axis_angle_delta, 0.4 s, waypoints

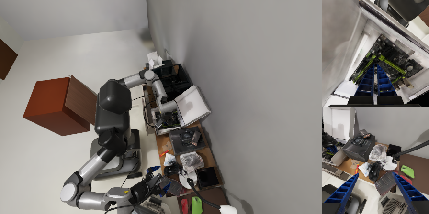R 245 -422 200, 75 30 -59, 37 -93 0, 102. L 357 -12 51, 0 -1 -100, -60 80 -1, 7. Camera 219 -460 1120, 10 50 -86, 98 -20 0

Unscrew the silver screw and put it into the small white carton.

left position: 0.0 0.1 0.2; rotation: 0.00 0.00 1.00 53.0; gripper: 0.0
